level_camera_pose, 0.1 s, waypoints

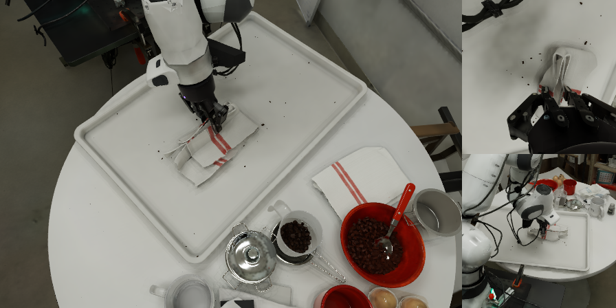R -38 611 393, 19 97 -14, 76 -24 -61, 35. Camera 648, 1 89 46, 100 -2 0
R490653348519597486576476439035

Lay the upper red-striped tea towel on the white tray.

R499652360520597484574474438000
